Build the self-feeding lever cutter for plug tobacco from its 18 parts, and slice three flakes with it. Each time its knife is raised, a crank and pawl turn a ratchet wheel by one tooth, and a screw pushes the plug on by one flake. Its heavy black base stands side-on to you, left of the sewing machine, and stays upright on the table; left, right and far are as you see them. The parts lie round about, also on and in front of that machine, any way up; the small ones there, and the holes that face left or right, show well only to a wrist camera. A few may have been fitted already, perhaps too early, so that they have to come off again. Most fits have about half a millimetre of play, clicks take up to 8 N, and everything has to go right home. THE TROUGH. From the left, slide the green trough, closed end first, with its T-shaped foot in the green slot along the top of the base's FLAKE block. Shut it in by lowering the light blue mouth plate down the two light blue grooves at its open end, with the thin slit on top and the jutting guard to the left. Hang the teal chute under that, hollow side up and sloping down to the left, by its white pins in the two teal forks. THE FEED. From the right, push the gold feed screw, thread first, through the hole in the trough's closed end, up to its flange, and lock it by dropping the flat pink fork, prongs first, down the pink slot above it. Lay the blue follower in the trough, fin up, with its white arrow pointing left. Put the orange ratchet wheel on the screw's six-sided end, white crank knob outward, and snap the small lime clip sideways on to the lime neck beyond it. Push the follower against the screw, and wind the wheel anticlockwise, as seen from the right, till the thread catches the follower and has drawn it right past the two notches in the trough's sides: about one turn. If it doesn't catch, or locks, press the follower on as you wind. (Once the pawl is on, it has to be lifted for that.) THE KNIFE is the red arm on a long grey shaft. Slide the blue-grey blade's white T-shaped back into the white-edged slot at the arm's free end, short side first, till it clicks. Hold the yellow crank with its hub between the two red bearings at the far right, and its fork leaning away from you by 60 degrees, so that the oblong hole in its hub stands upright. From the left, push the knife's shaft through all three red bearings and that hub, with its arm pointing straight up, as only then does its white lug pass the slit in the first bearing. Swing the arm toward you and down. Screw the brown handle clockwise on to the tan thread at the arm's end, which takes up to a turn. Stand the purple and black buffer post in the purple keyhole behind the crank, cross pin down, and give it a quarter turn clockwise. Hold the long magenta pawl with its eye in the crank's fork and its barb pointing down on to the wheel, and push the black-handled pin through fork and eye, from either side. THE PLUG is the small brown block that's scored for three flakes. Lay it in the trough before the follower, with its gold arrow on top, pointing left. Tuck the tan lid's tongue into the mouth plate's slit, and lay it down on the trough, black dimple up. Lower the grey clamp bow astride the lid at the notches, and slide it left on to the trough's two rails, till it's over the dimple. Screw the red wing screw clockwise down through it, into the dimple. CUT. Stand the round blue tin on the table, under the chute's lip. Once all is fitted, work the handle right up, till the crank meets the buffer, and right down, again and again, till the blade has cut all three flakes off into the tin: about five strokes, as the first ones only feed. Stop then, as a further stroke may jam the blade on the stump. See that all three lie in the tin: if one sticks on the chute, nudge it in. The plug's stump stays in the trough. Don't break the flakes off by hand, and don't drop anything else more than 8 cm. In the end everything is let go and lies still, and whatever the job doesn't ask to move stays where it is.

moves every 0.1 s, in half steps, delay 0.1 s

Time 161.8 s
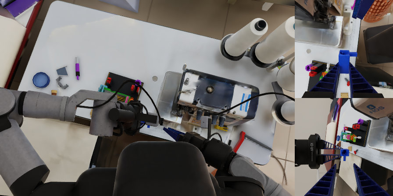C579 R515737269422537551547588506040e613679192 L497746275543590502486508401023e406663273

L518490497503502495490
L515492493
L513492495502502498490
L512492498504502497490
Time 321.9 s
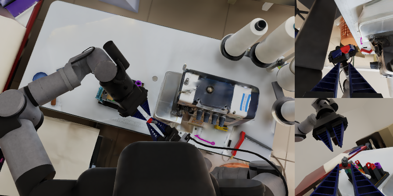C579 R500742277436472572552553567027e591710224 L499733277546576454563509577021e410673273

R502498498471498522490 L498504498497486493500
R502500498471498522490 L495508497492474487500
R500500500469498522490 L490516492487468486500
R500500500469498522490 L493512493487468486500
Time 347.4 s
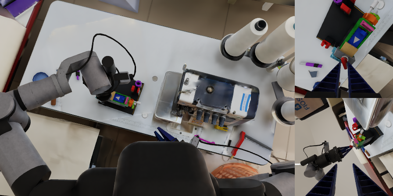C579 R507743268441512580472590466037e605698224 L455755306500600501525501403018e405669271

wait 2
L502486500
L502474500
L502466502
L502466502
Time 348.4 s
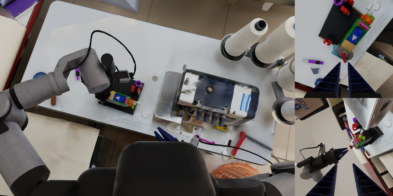C579 R507744268441512580472590466037e606697224 L455749306500600501525501403019e404666272

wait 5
R504502501502500498500e500500500
R516510501500502490500e508492499
R535518504500504480500e516480497
R553522500501506471500e524470496
R565528498499504462500e529460495
R575530496496504456500e533452494
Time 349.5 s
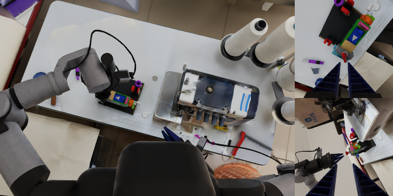C579 R518749269448524582491594467037e610691224 L455749306500600501525501403019e404666272

R582528493496504454500e533448494
R585526486495502452500e531444494
R586522482493498450500e529442495
R584518480491498453500e527440493
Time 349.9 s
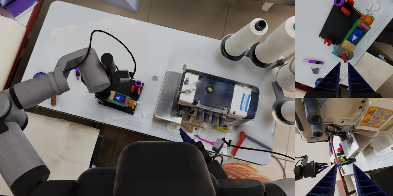C579 R534754267460541582521591465037e615682223 L455749306500600501525501403019e404666272

R575514478492496457500e521446494
R565510476491496463500e517450495
R555504480490496469500e513456495
R539502482494496477500e509466496
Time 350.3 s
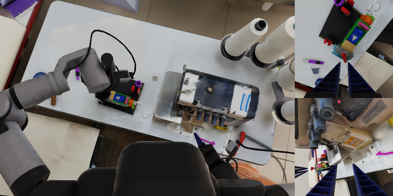C579 R551757263474557578551577461037e620671221 L455749306500600501525501403019e404666272

R522500488495496487500e506482497
R509502494e502492500
hold
hold
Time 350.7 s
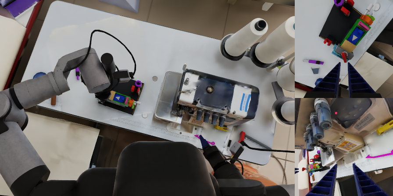C579 R554757261476560576556573460037e621667221 L455749306500600501525501403019e404666272

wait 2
R506504499499500496500e500502500
R524516498498500488500e500502498
R548532497496502476500e499502496
R574544494493502463500e499502496
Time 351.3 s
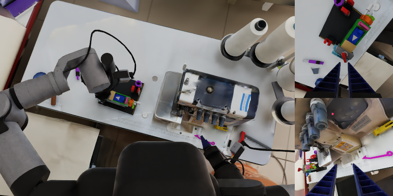C579 R559761260482564575562566458037e621667221 L455749306500600501525501403019e404666272

R588550490490500455500e499502496
R597550484485500454500e501500496
R602548477481498453500e501498494
R602542469479498453500e501498494
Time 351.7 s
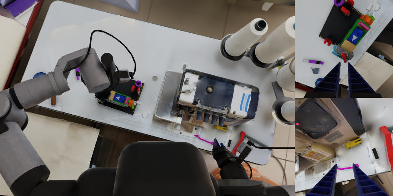C579 R578771256505575566581536454037e621667220 L455749306500600501525501403019e404666272

R596532468480498459500e501498496
R580524469482496467500e501498496
R560516475485498474500e501498496
R538510485491500483500e500500498
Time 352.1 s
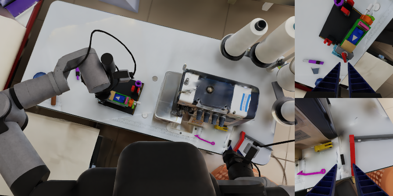C579 R595777249523580556588508453037e621667219 L455749306500600501525501403019e404666272

R515504495497500494500e500500500
hold
hold
hold
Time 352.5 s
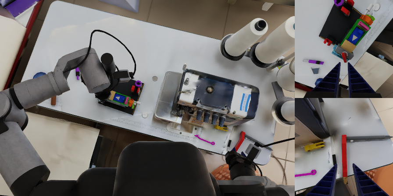C579 R596778249525580554588505453037e621667219 L455749306500600501525501403019e404666272

hold
R503504504500500500488
R501510508500500500488
R501510508500500500493
R499510508
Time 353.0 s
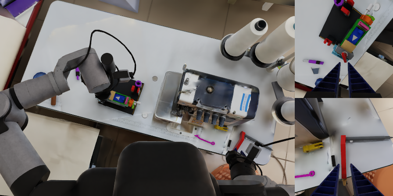C579 R597779249525580554588505453026e621668219 L455749306500600501525501403019e404666272

R501510508
R499508508
R499506508
R499506506
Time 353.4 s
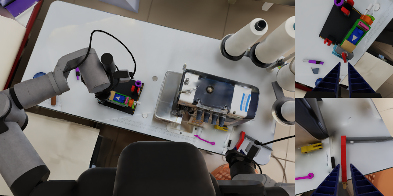C579 R598781250525580554588505453026e621669220 L455749306500600501525501403019e404666272

R501506506
R499506506
R499506506
R499506506
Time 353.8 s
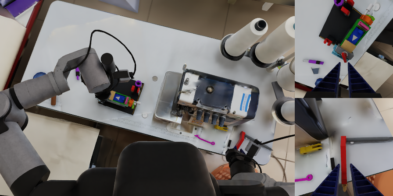C579 R598782251525580554588505453026e620669220 L455749306500600501525501403019e404666272

R499504504
R499504504
R499504506
R499504506
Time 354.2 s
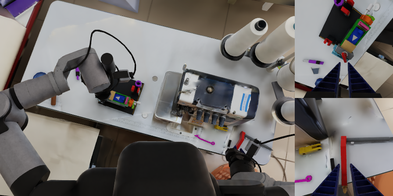C579 R598782251525580554588505453026e620670220 L455749306500600501525501403019e404666272

R499504506
R499506506
R499506506
R499506506
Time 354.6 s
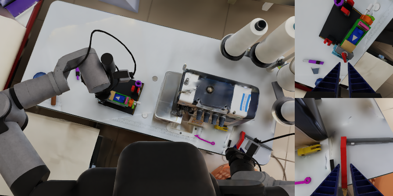C579 R598783252525580554588505453026e620671221 L455749306500600501525501403019e404666272

R499504504500500500474
R499500504500500500474
R498500502500500500487
R498500502500500500489
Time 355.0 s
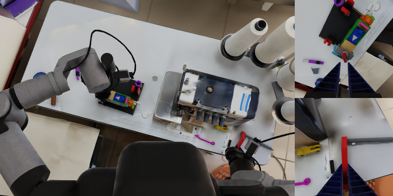C579 R599784252525580554588504453012e620671221 L455749306500600501525501403019e404666272

R498500502500500500489
R498500502500500500489
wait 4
R494490499502500502490 L506502499507500497500
R488478500503498504490 L512502498515500495500
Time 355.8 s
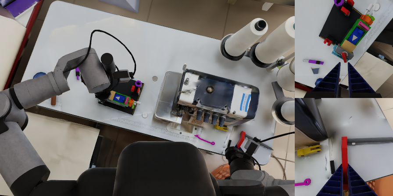C579 R597783253524580555588505453012e620670221 L456749306501600503526503403019e403666271

R487474496 L515504493517502495500
R489474496503498504490 L517504493517502495500
R493486495 L509504492509502496500
R491490494500498502490 L507504493506502497500
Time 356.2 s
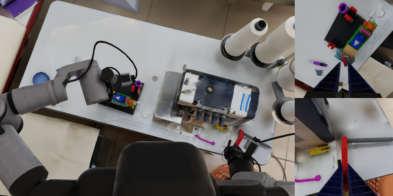C579 R595779254522579557589508455012e621668220 L459749305505599514525513404019e401666269

R481488495501498504490 L506504497507500497500
R479486496503496506490 L509504494507500497500
R479486496503496506490 L507504495509500496500
R478486492501498506490 L507502495509502496500
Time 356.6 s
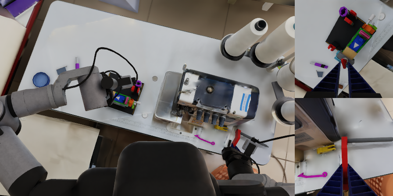C579 R590776254517579559589513457012e621667220 L460749306507598521526519405019e399667268

R477484494503496506490 L506504491507502497500
R479484496503496506490 L509504494507500497500
R485490495501498506490 L507504495506500497500
R483488495501498506490 L505502495507502497500
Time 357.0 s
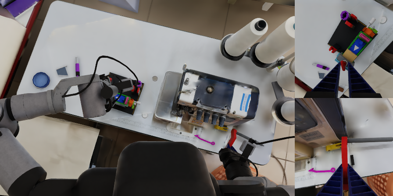C579 R585773254512578562590518460012e621666219 L462749305509596526526523406019e398668266

R480486493501496506490 L505502495509502496500
R477484494501496508490 L506504491507500497500
R479484494501496508490 L507504493507500495500
R479484494501494508490 L507502495507502497500
